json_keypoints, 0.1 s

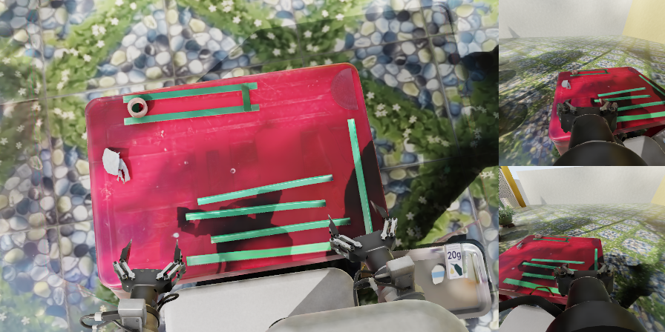R 302 -191 115, 81 16 -57, 18 -98 -2, 88. L 293 199 105, 79 -13 -60, -14 -99 2, 88. Camera 120 35 1357, 23 -3 -97, -14 -99 0
{"right": {"points": [204.8, -209.6, 182.8, 292.2, -137.9, 115.5, 311.4, -243.9, 113.7]}, "left": {"points": [197.9, 214.0, 176.9, 285.3, 145.4, 106.5, 300.9, 252.1, 104.5]}}

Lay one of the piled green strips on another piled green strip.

{"right": {"points": [210.1, -210.9, 182.4, 298.3, -159.9, 110.4, 309.9, -227.1, 109.4]}}
